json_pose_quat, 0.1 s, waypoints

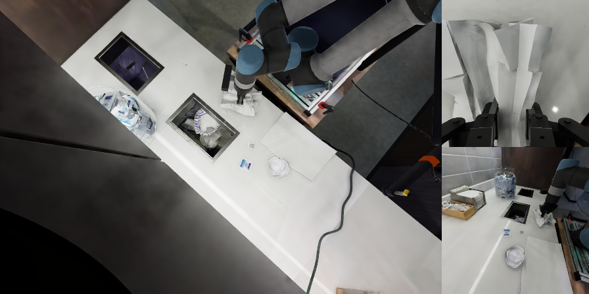R 300 -31 43, 0 0 -100, -82 -58 0, 21. Camera 587 142 856, -8 -9 -99, -71 70 0
{"arm": {"position": [0.300, -0.031, 0.043], "rotation": [0.001, 0.889, -0.459, -0.002], "gripper": 0.021}}

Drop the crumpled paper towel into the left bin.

{"arm": {"position": [0.300, -0.031, 0.063], "rotation": [0.000, 0.889, -0.459, 0.000], "gripper": 0.000}}
